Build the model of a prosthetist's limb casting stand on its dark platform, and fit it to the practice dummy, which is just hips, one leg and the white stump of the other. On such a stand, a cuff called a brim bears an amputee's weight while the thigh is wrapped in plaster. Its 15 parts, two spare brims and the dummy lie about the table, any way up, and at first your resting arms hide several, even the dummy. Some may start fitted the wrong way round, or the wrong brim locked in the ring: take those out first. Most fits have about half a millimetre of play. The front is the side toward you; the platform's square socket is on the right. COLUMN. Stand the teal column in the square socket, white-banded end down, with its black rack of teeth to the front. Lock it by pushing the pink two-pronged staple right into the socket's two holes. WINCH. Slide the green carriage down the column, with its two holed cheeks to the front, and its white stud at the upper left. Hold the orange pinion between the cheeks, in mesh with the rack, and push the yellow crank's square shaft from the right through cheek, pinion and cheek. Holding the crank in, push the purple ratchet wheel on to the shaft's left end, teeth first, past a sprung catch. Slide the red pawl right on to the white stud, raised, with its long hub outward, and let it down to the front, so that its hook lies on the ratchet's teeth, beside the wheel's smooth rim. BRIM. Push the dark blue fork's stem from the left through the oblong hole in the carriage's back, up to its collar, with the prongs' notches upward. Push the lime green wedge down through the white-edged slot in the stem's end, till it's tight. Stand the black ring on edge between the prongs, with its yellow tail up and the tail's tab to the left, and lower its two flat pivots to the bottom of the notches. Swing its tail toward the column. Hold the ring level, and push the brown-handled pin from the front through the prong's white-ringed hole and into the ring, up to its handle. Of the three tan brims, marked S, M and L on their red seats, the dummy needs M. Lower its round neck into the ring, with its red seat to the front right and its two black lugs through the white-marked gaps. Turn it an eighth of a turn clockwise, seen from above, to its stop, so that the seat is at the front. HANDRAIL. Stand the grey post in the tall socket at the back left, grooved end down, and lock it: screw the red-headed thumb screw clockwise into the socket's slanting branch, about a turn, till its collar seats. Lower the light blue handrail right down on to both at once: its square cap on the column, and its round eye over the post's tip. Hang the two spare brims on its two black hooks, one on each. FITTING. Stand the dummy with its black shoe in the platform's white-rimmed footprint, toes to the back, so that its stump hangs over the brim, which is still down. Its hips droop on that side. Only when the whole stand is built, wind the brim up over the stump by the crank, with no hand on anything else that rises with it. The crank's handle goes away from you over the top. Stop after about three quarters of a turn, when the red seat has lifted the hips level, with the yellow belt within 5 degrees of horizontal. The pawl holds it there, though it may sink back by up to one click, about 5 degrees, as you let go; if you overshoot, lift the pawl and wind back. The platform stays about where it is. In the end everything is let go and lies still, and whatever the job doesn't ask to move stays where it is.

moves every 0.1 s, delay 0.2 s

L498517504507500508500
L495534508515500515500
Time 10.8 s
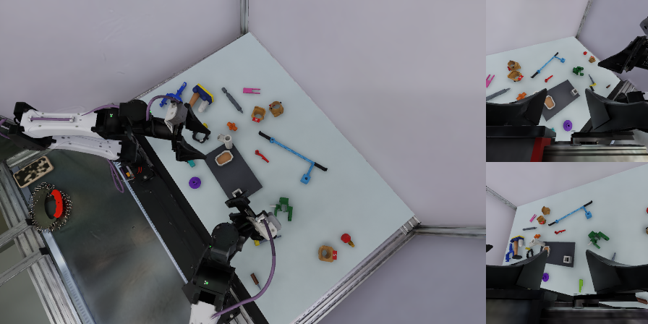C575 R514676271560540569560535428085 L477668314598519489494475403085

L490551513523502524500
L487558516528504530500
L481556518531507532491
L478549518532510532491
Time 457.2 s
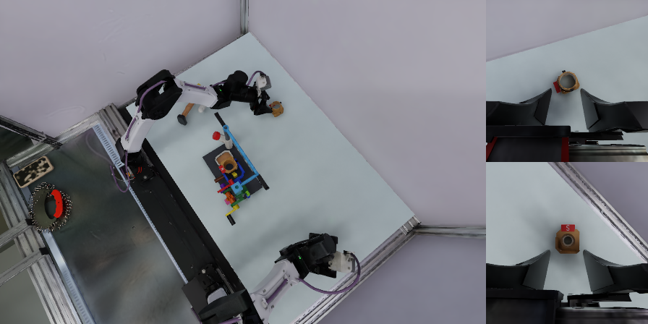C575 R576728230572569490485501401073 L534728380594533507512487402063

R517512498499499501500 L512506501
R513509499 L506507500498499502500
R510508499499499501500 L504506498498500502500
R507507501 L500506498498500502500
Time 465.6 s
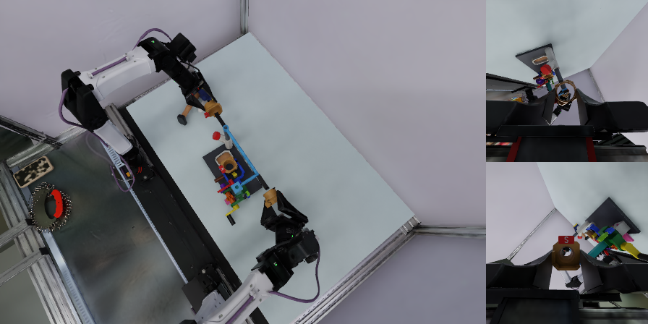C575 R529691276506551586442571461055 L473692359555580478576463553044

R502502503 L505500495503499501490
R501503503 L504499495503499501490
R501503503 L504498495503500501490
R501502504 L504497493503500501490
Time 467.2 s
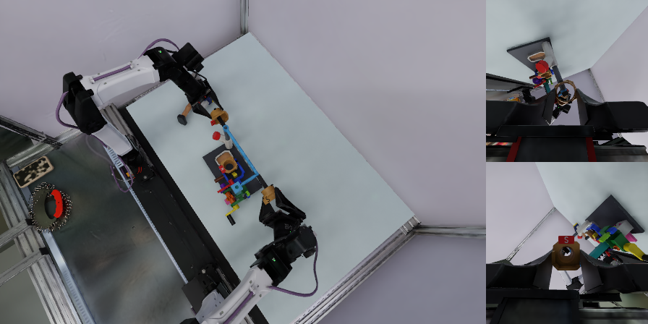C575 R527692279505552586441571461055 L479693352555581477576464554044

R500499506 L504497495504500500490
R500499506 L503497496504500500490
R500499507 L503498496504500500490
R500500507 L503499497504500499490
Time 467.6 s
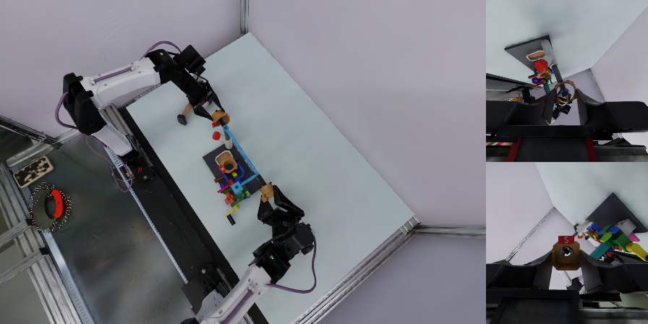C575 R526692281504552585441571460055 L480693350554581477576464554044

R500500507 L502499497504499499490
R500500507500503499490 L502500497504500499490
R500500507500503499490 L502499498504500499490
R501500506 L502499499504500499490
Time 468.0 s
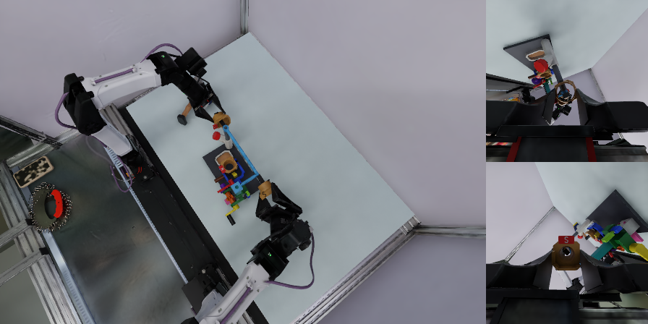C575 R525692283504552585441571460055 L481694349554581477576464554044

R500502506 L502500500504500499490
R500503506 L501501499504500500490
R499503506 L501500500504500500490
R499503506 L501500500504500500490
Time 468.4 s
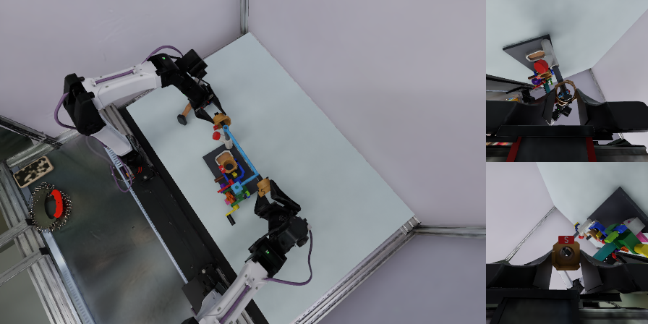C575 R524691285505551586441571461055 L481695348554581477576464554044

R499504505 L500501500504500500490
R500505505500501499490 L500502500504500500490
R500506504 L500501500504500500490
R501506502 L500500500504500500490
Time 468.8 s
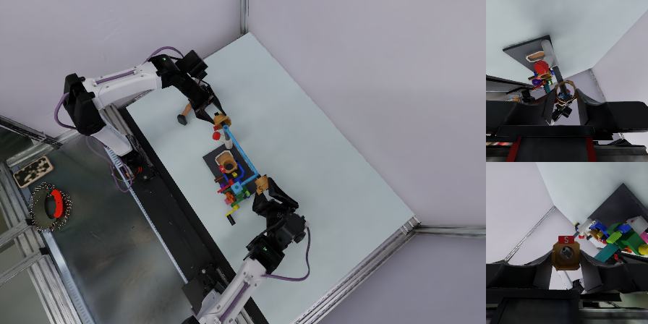C575 R522692287505551586441571461055 L481696348554581477576464554044

R500506500499501499490 L500499500504500500490
R500504500 L500499500504500500490
R501502500 L500498500504500500490
R502502500 L500498500503500500490
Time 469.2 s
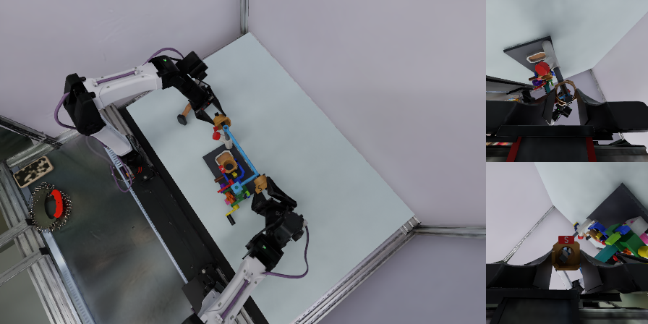C575 R521693288504551586441571460055 L481697348554581477576464554044

R503502499 L500498500503500500490
R503502499 L500498500503500500490
R503502499 L500498500503500500490
R502502499
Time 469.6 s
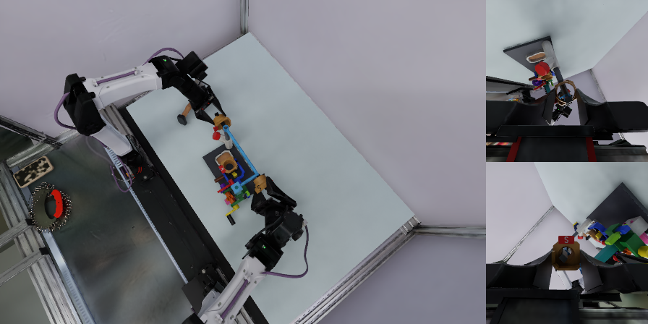C575 R521693288504552586441571460055 L481697348554581477576464554044

R502501499
hold
hold
hold
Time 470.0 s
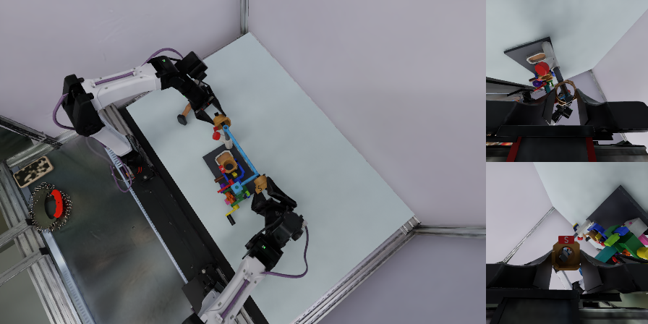C575 R522694288505552585441571460055 L481696348554581479576462553044

hold
R500499500500500500528 L500500500500500500530
R500499500500500500528 L500500500500500500530
R500499500500500500526 L500500499500500500529
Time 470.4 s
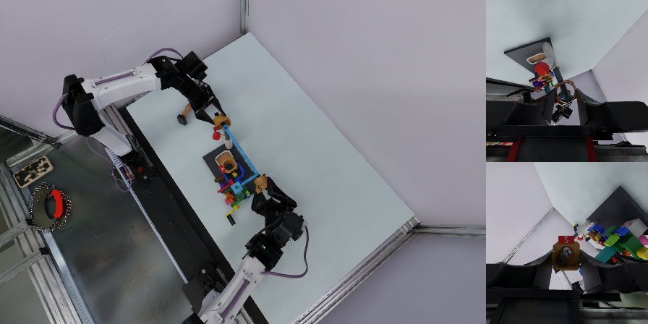C575 R522694288505552585441571460055 L481696348554581480576462553044

hold
hold
hold
hold
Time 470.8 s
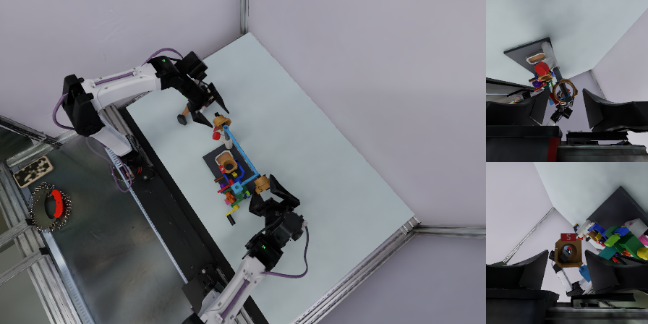C575 R522694288506552585441571461081 L481696348554581480576462553073

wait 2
R496495486499499501500 L486491501499501503500
R493491472497497502500 L471482501498502506500
R493480461499496496500 L452475508503504510500
R494471454502496489500 L439468517508506512500
R484470464506488477500 L432485522514518517494
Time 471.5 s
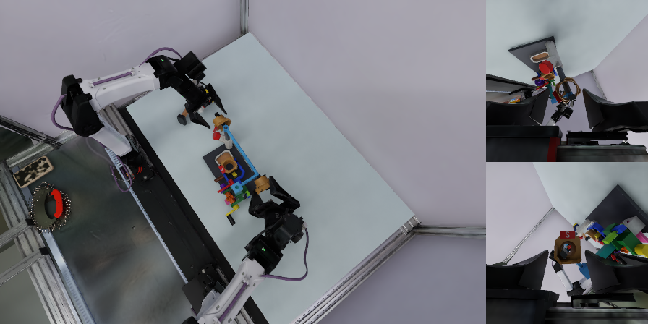C575 R522692285506553585441570460081 L478695347552583478578465553073

R473474475508481467500 L429506522516529523494
R462487484508474464500 L442524525513540524477
R458495487508471463500 L455532531508546524481
R455499487510468462491 L469535545506549520478
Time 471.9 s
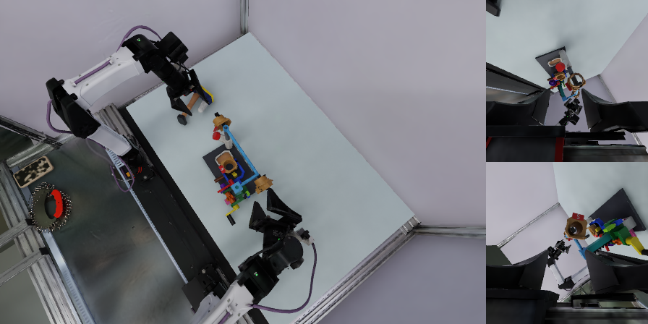C575 R519681275511544589461584463081 L462688355541590486586467538065

R453499487511466460491 L476534555506551515490
R451502485513465460483 L473536563508549514493
R451505484513465460489 L469539567510547514500
R453512484514465460482 L466542556509539515500
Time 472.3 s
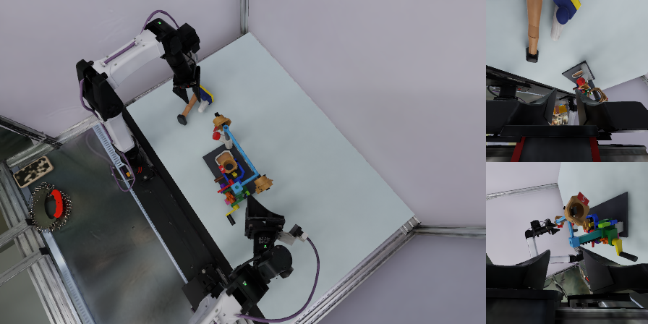C575 R508680270501536593500593464072 L456699370518597482598481497041

R455515484514465460489 L466543546508531515500
R460520486515465459482 L474540527504520511500
R464522488515466459489 L484538516502512507500
R469526491516467458490 L487535504498506506500
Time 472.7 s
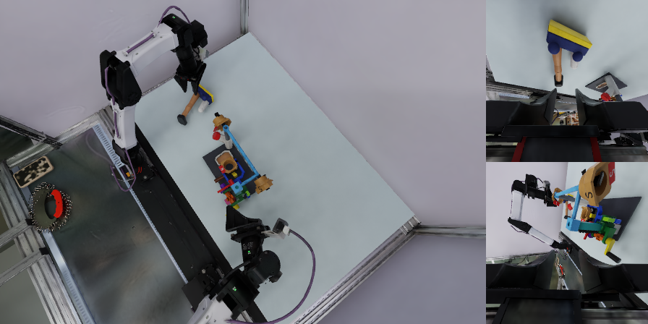C575 R495683266484528595540589480052 L450710386502599488593493464040

R473528494517468458500 L489532497496503505500
R478529498517470458500 L491522498497502504500
R482530502518471457500 L492516500497502504500
R486531507518472457500 L494509502498502503500
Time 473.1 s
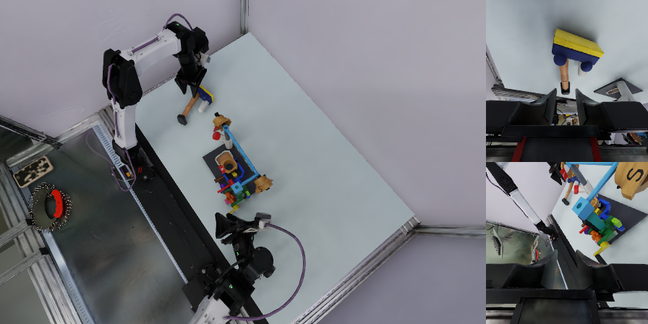C575 R487690264467527591572569505041 L447718386498599488591497458040

R489533510518473458500 L494507502498502503500
R491532513518474458500 L494507501497502503500
R493531516518476459500 L493507500497502503500
R494528516516479463500 L494506500497501503500
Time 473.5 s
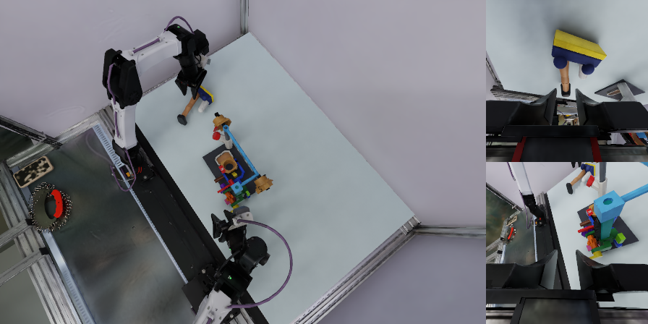C575 R482699265455530584587536534041 L447720387498599489591497458040

R496527516514482467500 L495505500498501503500
R498523513512486473500 L496502500
R498520510509488478500 L498499500
R497516507507491484500 L499497500
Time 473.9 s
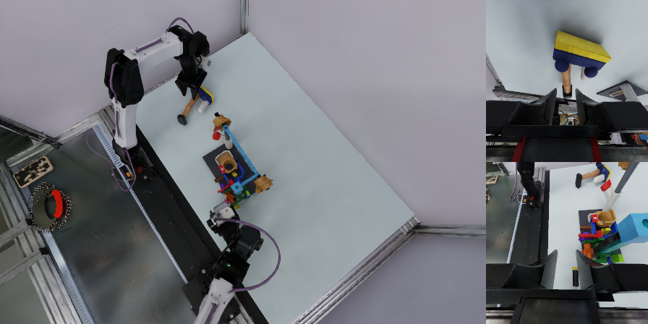C575 R479707270448535578584503555041 L446722387496599487590498456040

R496513505504493489500 L500497500
R497510502503495493500 L500497500
R498508500501497496500 L501498500
R499507499500498497500 L501498501
